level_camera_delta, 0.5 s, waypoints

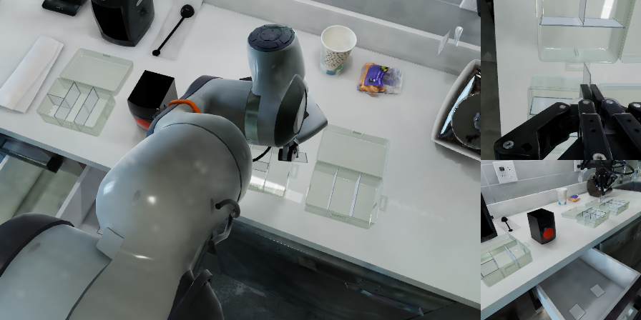R 114 825 440, 20 98 -4, 22 -1 97, 1. Camera 962, 0 89 45, 100 0 0

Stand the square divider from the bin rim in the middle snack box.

R486515502501504506499
